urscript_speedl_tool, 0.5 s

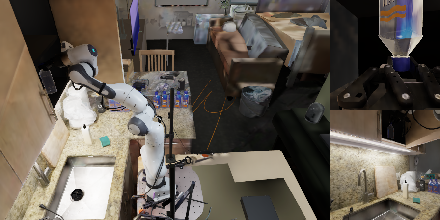R -688 641 1183, -93 34 15, -16 -1 -99, 30. Camera 1626, 0 63 78, 100 0 0

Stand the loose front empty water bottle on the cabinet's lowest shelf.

speedl(in_tool([0.018, 0.001, 0.017, 0.01, 0.00, -0.01]), a=5)
rq_move(255)
